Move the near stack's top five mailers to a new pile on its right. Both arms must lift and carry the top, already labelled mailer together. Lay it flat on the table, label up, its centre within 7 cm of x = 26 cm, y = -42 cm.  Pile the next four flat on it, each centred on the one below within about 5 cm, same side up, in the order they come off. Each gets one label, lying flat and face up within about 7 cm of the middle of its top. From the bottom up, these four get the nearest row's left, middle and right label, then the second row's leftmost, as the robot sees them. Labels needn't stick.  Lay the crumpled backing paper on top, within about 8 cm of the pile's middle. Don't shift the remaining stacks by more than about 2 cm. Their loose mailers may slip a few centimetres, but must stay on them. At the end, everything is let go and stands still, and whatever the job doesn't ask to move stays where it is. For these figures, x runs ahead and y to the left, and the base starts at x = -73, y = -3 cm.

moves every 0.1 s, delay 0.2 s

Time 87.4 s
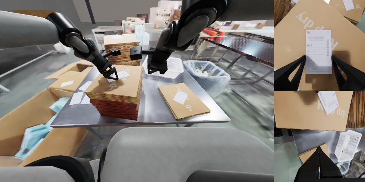C546 R515555329479591535504465593000e594494271 L468568343541588523554496416074e422501253

L500497501
L500497501
L500498500
hold
L500499500500500500515
L500499500500500500515
L500499500500500500510
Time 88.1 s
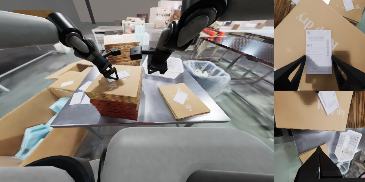C546 R515555329479591535504465593000e594494271 L468568343541588523554497416074e422501253

hold
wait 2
R499501500 L499488500
R497502501 L497478500
R494504500500501500500 L486475499501508503500
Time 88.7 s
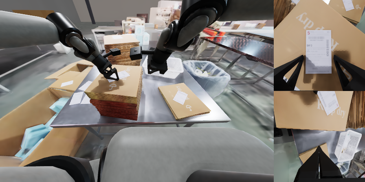C546 R515555329479591536504465593000e594494272 L468568343541588523554496416088e422501253

R493506500 L473479499502516507500
R492507500 L460489499503520509500
R493507501 L457494498503522510500
R494507500e493498505 L455499496502523510500
